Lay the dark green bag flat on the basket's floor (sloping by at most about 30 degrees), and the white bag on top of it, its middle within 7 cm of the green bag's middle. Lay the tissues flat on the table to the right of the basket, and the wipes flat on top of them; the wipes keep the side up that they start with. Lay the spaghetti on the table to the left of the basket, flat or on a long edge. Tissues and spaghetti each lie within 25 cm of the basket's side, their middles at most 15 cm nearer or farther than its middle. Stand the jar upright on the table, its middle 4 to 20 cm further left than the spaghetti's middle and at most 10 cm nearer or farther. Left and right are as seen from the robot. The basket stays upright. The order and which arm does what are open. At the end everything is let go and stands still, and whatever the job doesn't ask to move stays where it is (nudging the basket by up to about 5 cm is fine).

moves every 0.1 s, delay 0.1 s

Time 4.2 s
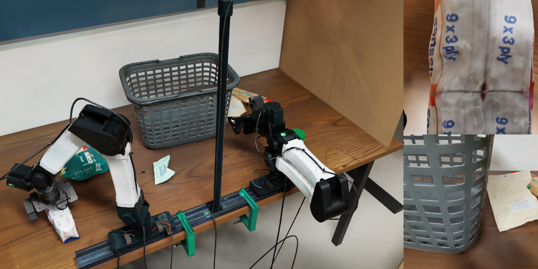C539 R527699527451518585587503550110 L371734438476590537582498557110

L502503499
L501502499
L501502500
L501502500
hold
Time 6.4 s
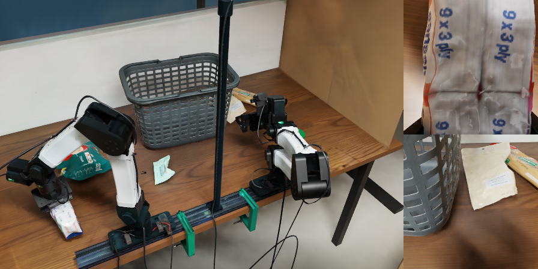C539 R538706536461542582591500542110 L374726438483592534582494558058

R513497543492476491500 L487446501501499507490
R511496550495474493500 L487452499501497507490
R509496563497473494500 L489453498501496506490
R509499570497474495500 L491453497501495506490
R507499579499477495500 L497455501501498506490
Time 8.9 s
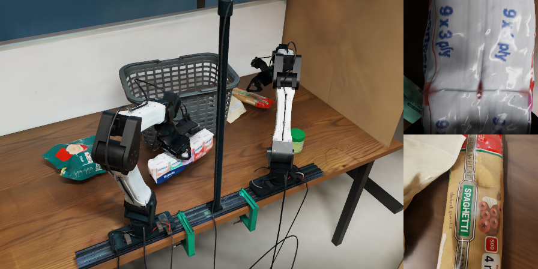C539 R550719614444573539559502581110 L476713479529592527570499429058

L542511532502477500490
L526515527502475500490
L517516526503475500490
L506517523504478500490
L500518520503482501490
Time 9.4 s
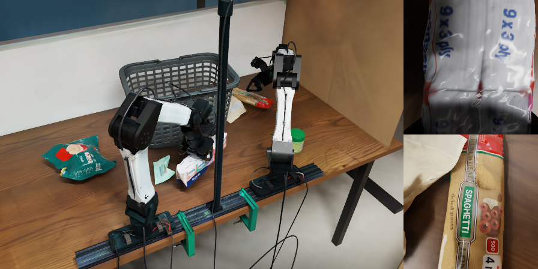C539 R549719614443572539559502581110 L492723488522592532584499446058

L497520513503488501490
L495523505501493502490
L495524500501496502490
L495523499500497502490
L496515499500498503490
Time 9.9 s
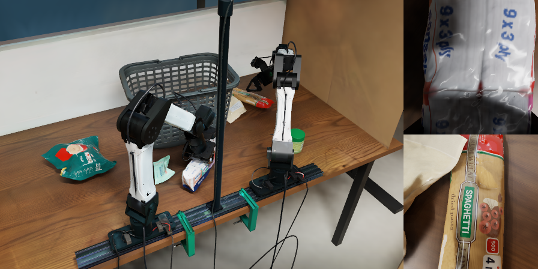C539 R549719614443572539559503581110 L493732492519591537590499457058

L496508499501498503490
L497503501
L497501501
L497501501
L497501501
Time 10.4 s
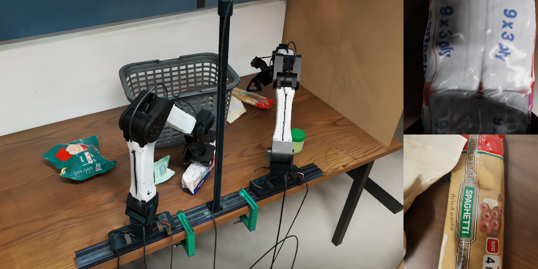C539 R549719614443572539559503581110 L492734492518591537590499457058

L497501501
hold
hold
hold
hold
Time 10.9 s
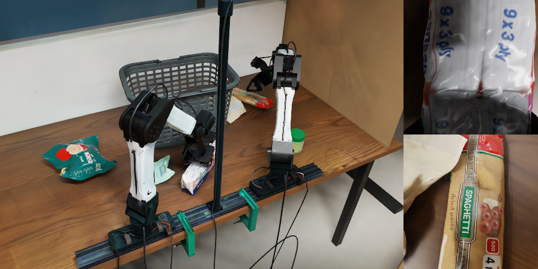C539 R549719614443572539559503581110 L491734492516591538591501458058

L501499500500501499540
L501499500500501499540
L501499499499501500540
L500500498499500500514
L500500499499500500508
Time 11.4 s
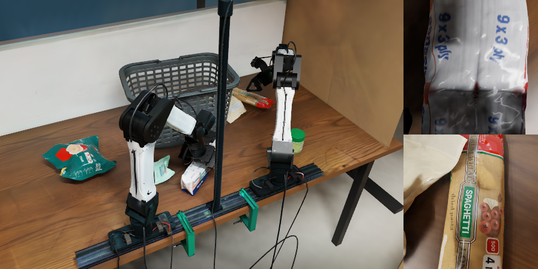C539 R549719614443572539559503581110 L492734492516591539591501458105

hold
hold
hold
hold
L500489499
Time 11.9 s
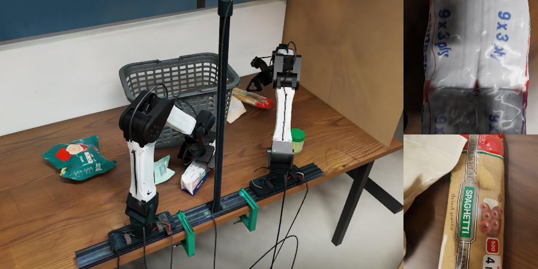C539 R549719614443572539559503581110 L491734492516591538591502458109

L500479498
L502465501502500498500
L506454507505500496500
L505456507506499495500
L503462505505498495500
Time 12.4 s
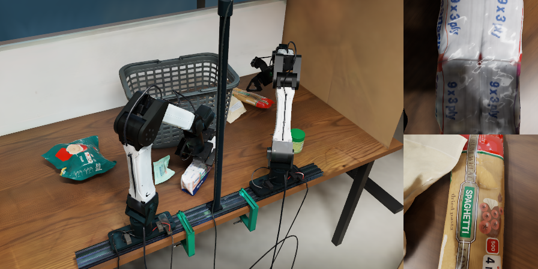C539 R549719614443572539559503581110 L489727489514593535591502458109

L494468502504492493500
L488470501504487491500
L475471498505477487500
L460476494504469484500
L447486489503462482500
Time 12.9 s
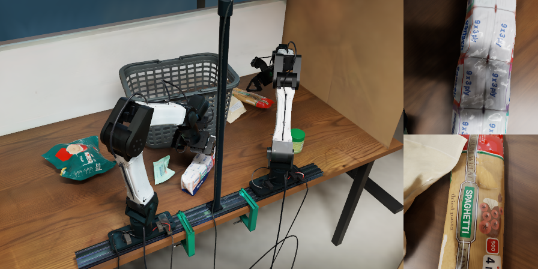C539 R549719614443572539559503581110 L485715488518588543596495471109

L443492488503458481500
L442497488504457480500
L443498490505456479500
L443500492506456479500
L444501492507456479500
